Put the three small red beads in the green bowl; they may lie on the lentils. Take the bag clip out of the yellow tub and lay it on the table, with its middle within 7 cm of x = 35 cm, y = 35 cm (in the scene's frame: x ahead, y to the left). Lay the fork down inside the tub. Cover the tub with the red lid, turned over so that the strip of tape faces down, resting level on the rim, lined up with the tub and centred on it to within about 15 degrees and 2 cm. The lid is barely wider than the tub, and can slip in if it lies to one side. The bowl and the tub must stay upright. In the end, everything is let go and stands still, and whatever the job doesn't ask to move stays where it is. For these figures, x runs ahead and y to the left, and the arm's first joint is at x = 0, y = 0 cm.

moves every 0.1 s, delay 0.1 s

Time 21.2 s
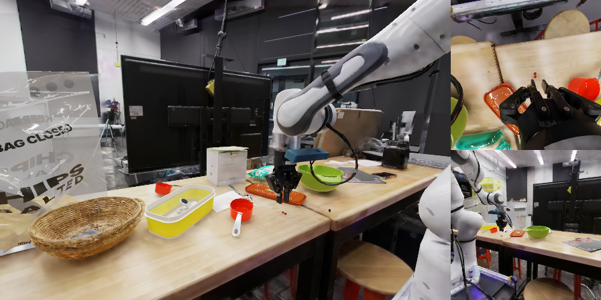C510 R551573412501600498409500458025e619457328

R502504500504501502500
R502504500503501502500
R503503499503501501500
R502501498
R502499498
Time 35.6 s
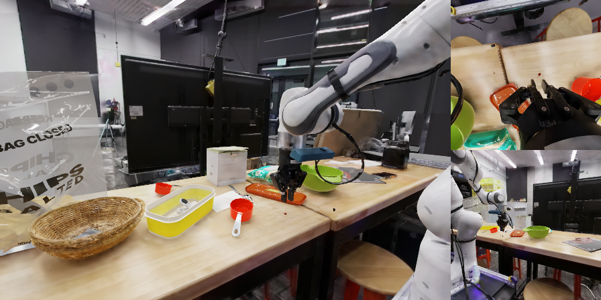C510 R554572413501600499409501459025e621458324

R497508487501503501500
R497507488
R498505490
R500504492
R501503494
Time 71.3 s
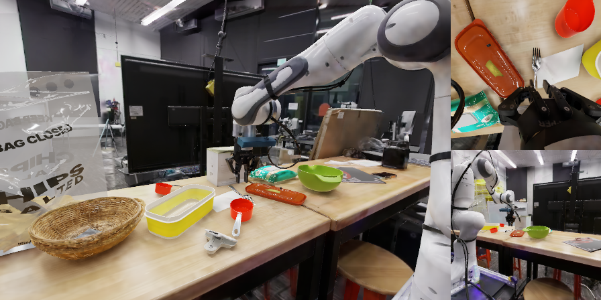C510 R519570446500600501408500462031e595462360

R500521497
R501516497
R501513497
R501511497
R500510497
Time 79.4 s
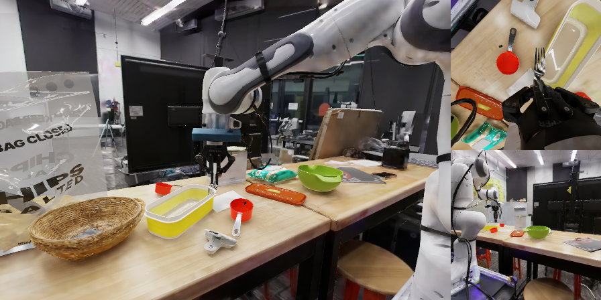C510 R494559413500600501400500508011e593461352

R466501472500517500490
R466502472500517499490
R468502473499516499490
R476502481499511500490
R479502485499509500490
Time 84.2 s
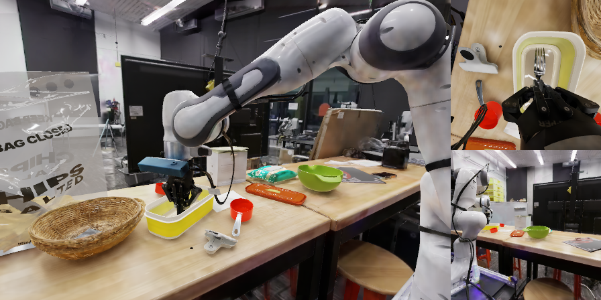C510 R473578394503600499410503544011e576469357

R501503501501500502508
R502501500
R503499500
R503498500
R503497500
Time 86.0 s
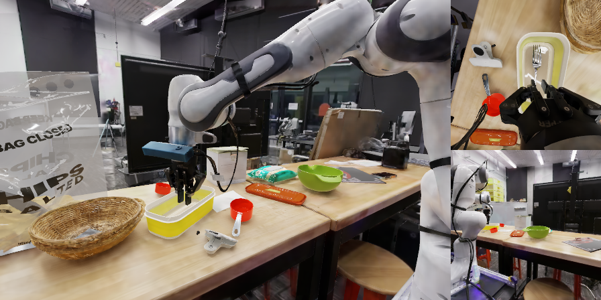C510 R475566396500600502411498545025e583465354

R542484525501500496507
R545494525501500496509
R547498525501499496509
R547499524501499496509
R535498516501498497500
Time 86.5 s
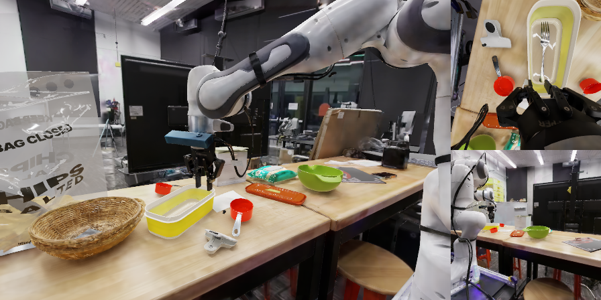C510 R489560407503600505413500549040e591462352

R534498516501498498510
R535498518501498498510
R540499522502498498508
R531498518
R531499519502498499509
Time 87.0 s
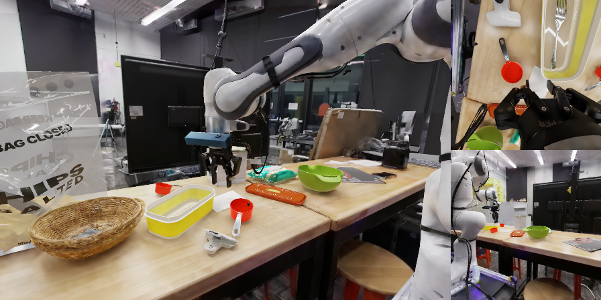C510 R503560415507599508414502551052e597460350

R532500520502498500509
R536502524502499500507
R529502519
R530502520502498500509
R531502521502498499509
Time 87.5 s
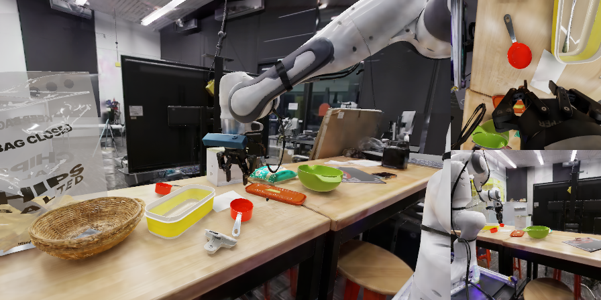C510 R516561422509599510415502553062e602458348

R535503525502498499507
R527502520
R529502521502498500510
R530502522502498500510
R535502524503498500508
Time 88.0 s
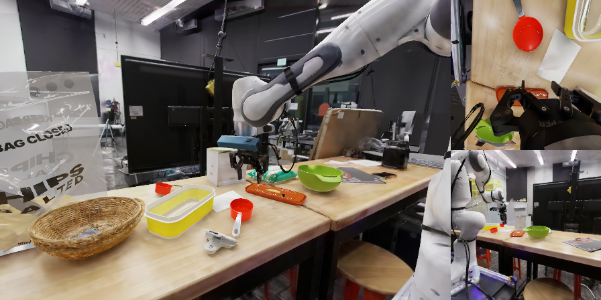C510 R528563430511599513416503555076e606458347

R527501519502498500500
R529501520502498500508
R530501522502498500508
R535502526502498499506
R528502521
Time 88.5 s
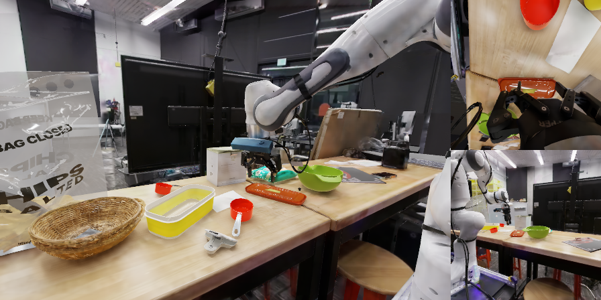C510 R540564438513598516417502556088e609457346

R529502521502498500500
R530502522503498500500
R535503526503498499500
R527501520
R528501521502498500500
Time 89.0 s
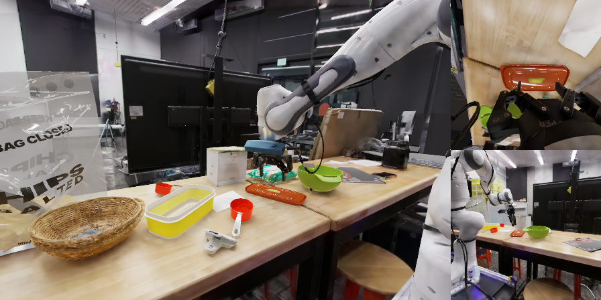C510 R553566446516597519419502558088e611457346

R530501523502498500500
R533502526502498499500
R528502522
R524501520502498500500
R520501517502498500500
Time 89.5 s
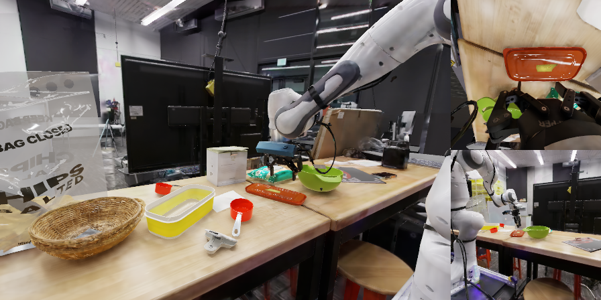C510 R564567453517596521420501559088e613457347

R518501516502498499500
R516501515501497499500
R514501514501497500500
R511501513
R510501512
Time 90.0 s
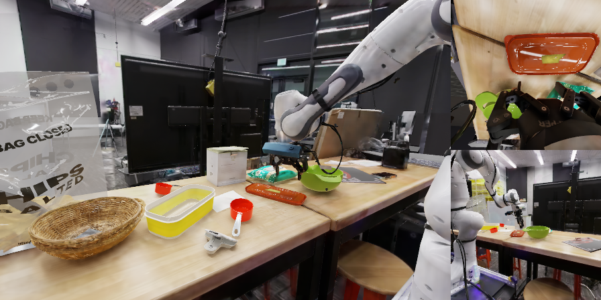C510 R571567457518596523420501560088e614457347

R509501511
R508501511501497499500
R508501511
R506501510
R504501508
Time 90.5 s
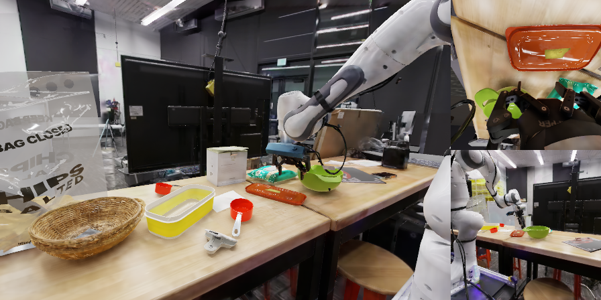C510 R574567459518595524420500560088e614457347

R502501507
R501501507
R501501507
R501500507
R501501506
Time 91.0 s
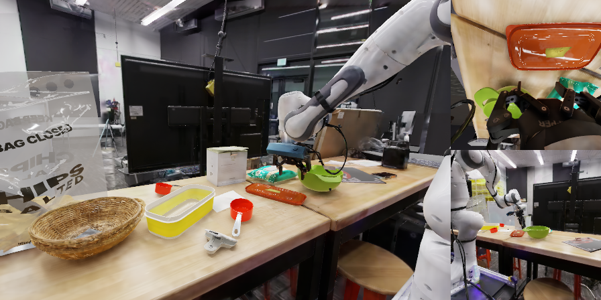C510 R574567460518595524420500560088e614457347

R501501505
R500501504
R499501503
R498500503
R498499503
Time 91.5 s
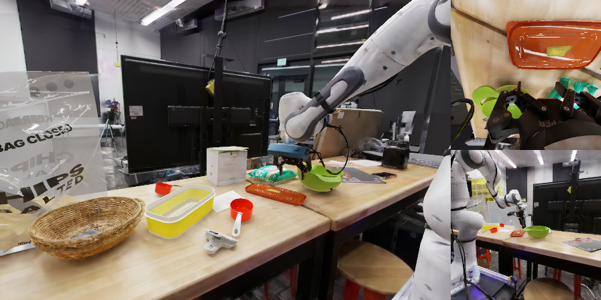C510 R575568460518595524419500558088e614457348

R499498502
hold
hold
hold
hold
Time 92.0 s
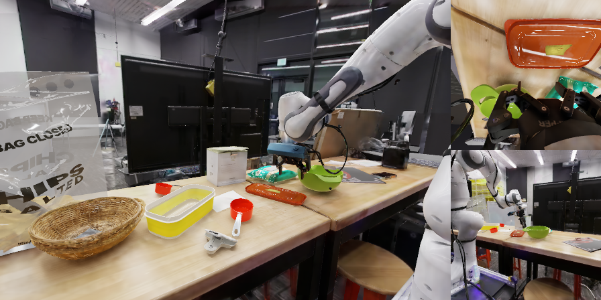C510 R575568461518595524419500558088e613457349

hold
R501509501
R502518505
R502526505
R501529506
R501528504500501500500
R501520502
R500516501
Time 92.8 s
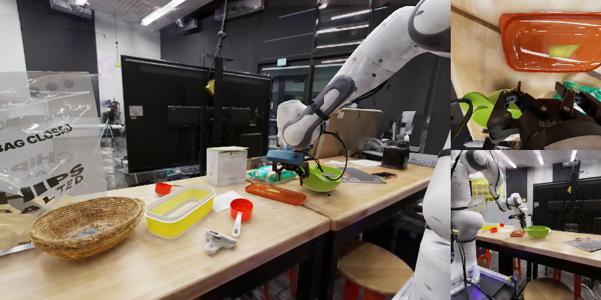C510 R575576463519596523418502558088e610458353

R500512501
R500511500
R501511500502502501500
R501511499502502501500
R501511499502502501500
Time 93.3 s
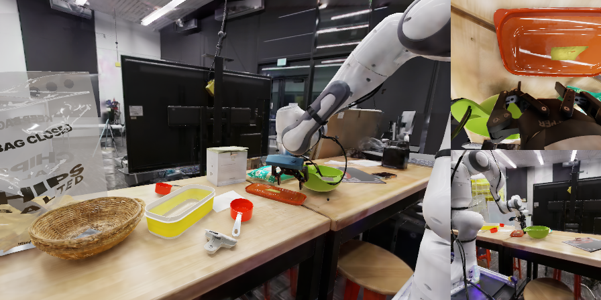C510 R575580463519596522418503557088e608459356

R501511498502502501500
R501508498502502501500
R501506497502502501500
R502504497502502501500
R502502497502502501500
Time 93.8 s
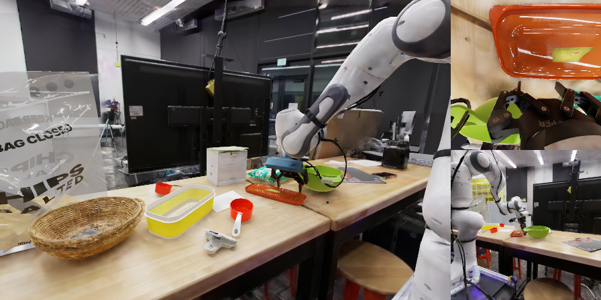C510 R575583464519596522418503557088e607459358

R502502497502502501500
R501502497502502501500
R501501497
R501500497
R501499498
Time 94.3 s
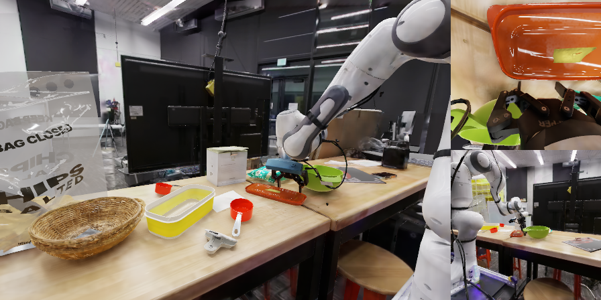C510 R575584463519595523419502558088e607459358

R501498499
R501497499
R500497499
R500497499
R500498499
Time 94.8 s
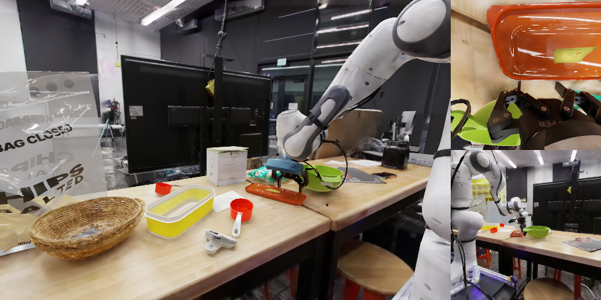C510 R575583463518595524419501559088e607459357

hold
hold
R498501496
R496501493
R495500488500503500500
R494500484500506500500
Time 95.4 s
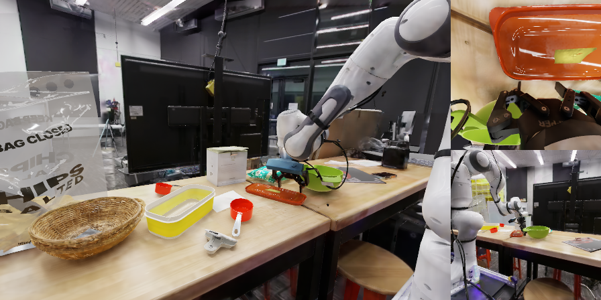C510 R575583462518595524419501559088e608459357

R492499479500509500500
R492499476500510500500
R491498471499513499500
R491498470499514499500
R493497475499511499500
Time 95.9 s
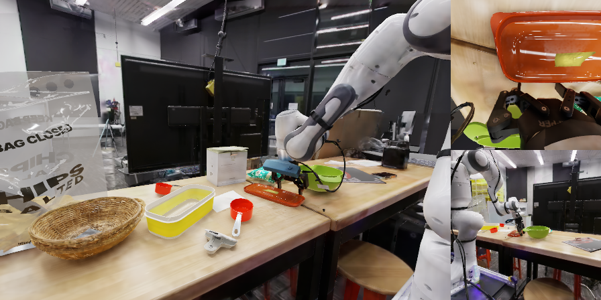C510 R573584456520595523427499568088e609458354

R493498478499510499500
R495498480498509498500
R495498482498508498500
R494498483498507498500
R495498487499505499500
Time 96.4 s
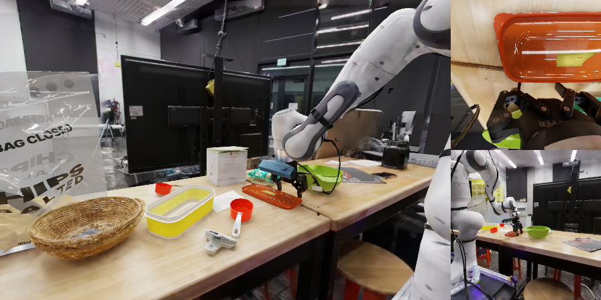C510 R571583450522595520435499576088e610458351

R495499487499505499500
R495499487498505499500
R495499486498506498500
R494498486498505498500
R494498488498504499500
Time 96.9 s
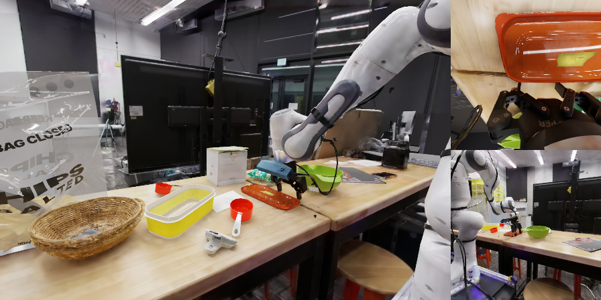C510 R570583447523595519439499580088e610458350

R496498491498503499500
R497499493
R497499493
R497499493
R497499493
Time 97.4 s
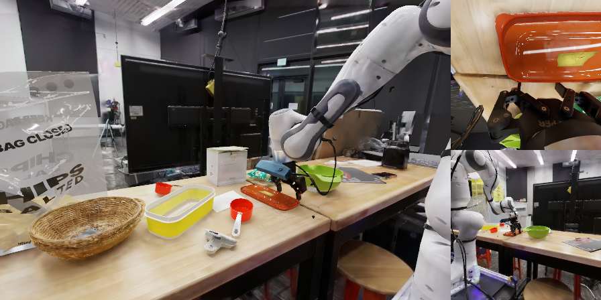C510 R570583446524595519441499581088e610458350

R496499495
R496499496
R497499499
R498499501
R499499502
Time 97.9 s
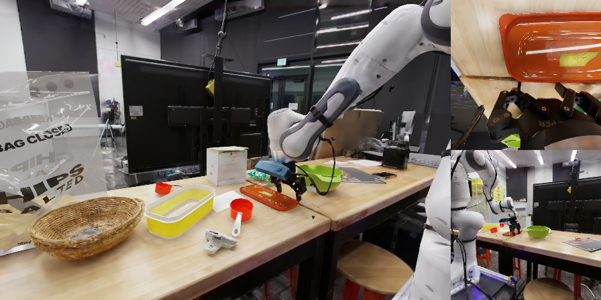C510 R569583444525595517442501581088e610458350

R499500502
R500500502
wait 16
R503491504
R505483508500499500500
R507475521499495501500
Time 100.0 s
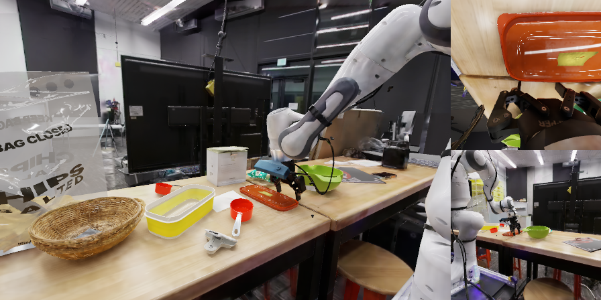C510 R569582445525595517442501581088e610458350

R509470531498492502500
R509473540498490502500
R507478544498488502500
R504486543497488501500
R496493543496485501500
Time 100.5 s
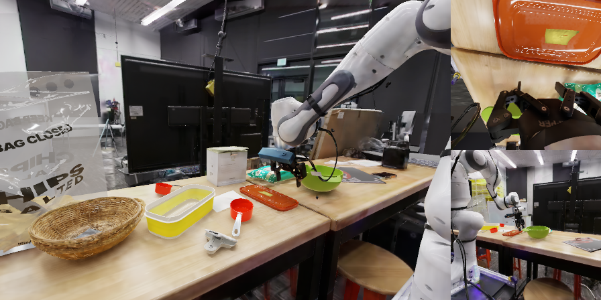C510 R571573457520596517433501574088e610458352

R488497545496483501500
R488500536497486501500
R477503529498485501500
R468506523498483501500
R470505517498486501500
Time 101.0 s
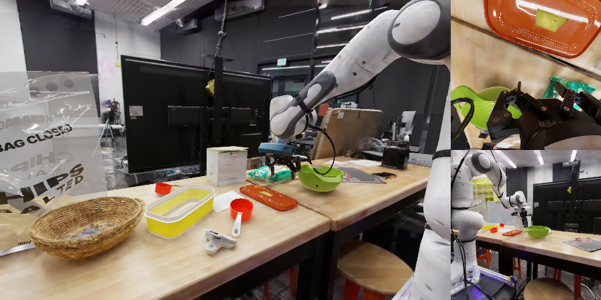C510 R567571470515598516419502559088e605460359

R463507509499487502500
R458509503499487502500
R457509500500487502500
R459511498500488502500
R464512499501490502500
